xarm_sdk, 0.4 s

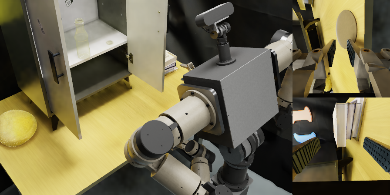R 563 -233 121, 98 -2 -17, -17 0 -99, 76. L 389 122 42, 85 -18 -50, -49 11 -87, 22. Base. Camera -450 935 1248, 56 -51 -65, -67 -74 0
right.set_servo_cartesian([562.7, -232.9, 120.5, -99.9, -0.1, -90.9])
right.set_gripper_position(850)
left.set_servo_cartesian([388.8, 121.9, 42.1, -120.1, 0.2, -102.1])
left.set_gripper_position(246)
base.move(0.0, 0.0, 0.0)

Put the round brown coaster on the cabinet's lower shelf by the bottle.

right.set_servo_cartesian([562.8, -232.6, 120.6, -99.9, -0.1, -90.9])
left.set_servo_cartesian([393.8, 118.7, 43.1, -120.1, 0.2, -102.1])
left.set_gripper_position(259)
